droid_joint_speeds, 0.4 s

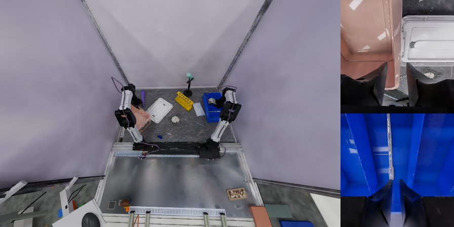R joints -21 126 109 -77 -11 -112, 396 -453 77, 1 21 -98, 100 2 1, 13. L joints 9 108 104 -80 -3 -43, 346 347 172, 8 6 -100, 79 -61 2, 33. Camera -164 12 955, 49 4 -87, 1 -100 -4

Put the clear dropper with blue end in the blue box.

[0.15, -0.24, -0.01, -0.23, 0.01, 0.00, 0.56, 0.00, 0.04, 0.20, -0.16, 0.00, 0.00, 0.62]
